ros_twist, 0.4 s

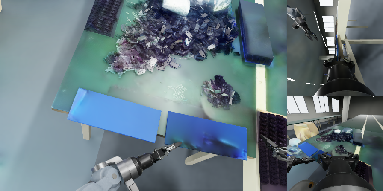R 304 -345 227, 79 22 -57, 27 -96 1, 103. L 318 -113 11, 39 -92 0, 0 0 -100, 7. Camera 149 198 853, 39 -21 -90, -8 -98 19

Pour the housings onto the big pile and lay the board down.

right_twist: {linear: {x: 0.000, y: 0.000, z: 0.000}, angular: {x: 0.00, y: 0.00, z: 0.00}}
right_gripper: {position: 0.103}
left_twist: {linear: {x: 0.000, y: 0.001, z: -0.020}, angular: {x: 0.00, y: 0.00, z: 0.00}}
left_gripper: {position: 0.000}
